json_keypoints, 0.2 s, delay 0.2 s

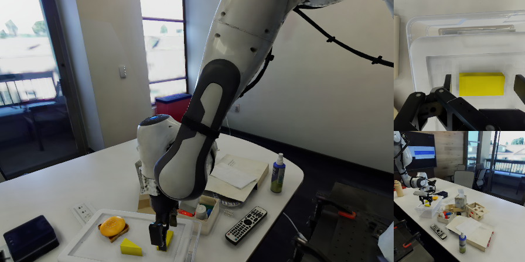R 506 241 138, -2 -1 -100, -43 90 0, 78. Camera 149 530 629, 60 -71 -37, -77 -63 -3
{"arm": {"points": [508.5, 242.3, 257.6, 527.1, 196.1, 137.9, 485.1, 285.0, 137.5]}}

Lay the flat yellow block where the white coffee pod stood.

{"arm": {"points": [516.3, 246.2, 244.4, 537.8, 202.3, 124.4, 494.3, 290.2, 124.5]}}
